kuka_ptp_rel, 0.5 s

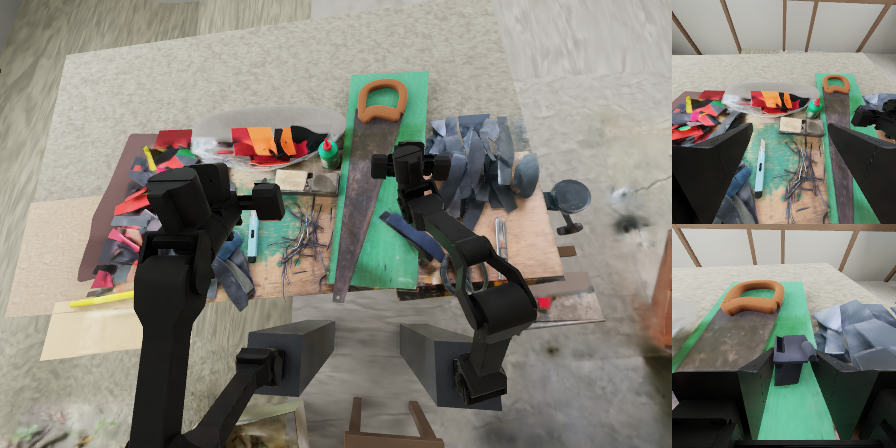R joints 19 121 70 17 20 11, 537 -106 54, 85 -6 -52, -6 -100 2, 36. L joints 1 70 74 -43 0 -1, 355 234 284, 78 1 -63, 3 -100 2, 85. Camera 144 0 778, 26 11 -96, 4 -99 -10

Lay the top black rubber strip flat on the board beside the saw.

R: PTP_REL {A1 0.61, A2 -1.88, A3 -2.13, A4 -2.25, A5 -0.16, A6 1.06}
R: GRIP(30.5)
L: GRIP(85.4)
